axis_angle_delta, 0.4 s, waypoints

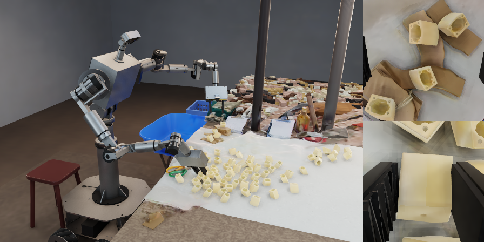R 542 -218 29, 27 52 -81, 96 -17 21, 32. L 482 317 179, 17 -36 -92, -90 -43 1, 72. Camera 967 -1676 858, -32 88 -34, 94 34 0

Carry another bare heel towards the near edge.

right position: -0.5 0.1 2.0; rotation: -0.23 0.75 0.62 0.4; gripper: 0.0
left position: 0.1 0.1 0.0; rotation: -0.60 -0.75 -0.28 0.5; gripper: 7.2
